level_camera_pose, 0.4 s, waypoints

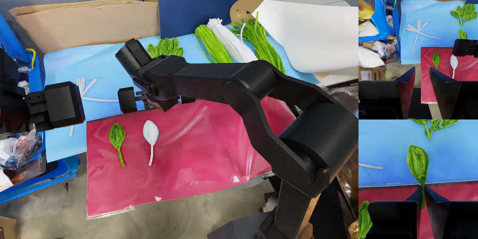R -53 514 367, -8 87 49, 98 -2 19, 2. L -240 337 199, -12 87 48, 97 0 25, 25. Camera 581, 1 86 51, 100 -1 0
R487629342492587549598498519002 L440584300488587548597500525025

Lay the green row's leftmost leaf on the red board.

R500628317497588547599497512000 L440584300488587548597500525024
